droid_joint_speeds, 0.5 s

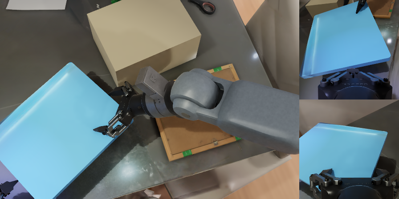R joints 32 75 -76 84 93 -28 -12, 484 238 132, 5 74 -67, 96 -21 -16, 103. L joints 142 -42 -104 -122 -35 14 51, 297 420 129, 59 -35 -73, -69 -68 -23, 0. Camera 174 93 1028, 37 2 -93, 6 -100 0

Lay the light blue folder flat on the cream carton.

[0.15, -0.02, -0.05, 0.05, 0.15, 0.00, 0.04, 0.03, -0.01, 0.05, -0.15, 0.02, -0.06, 0.07, 0.12, 1.00]
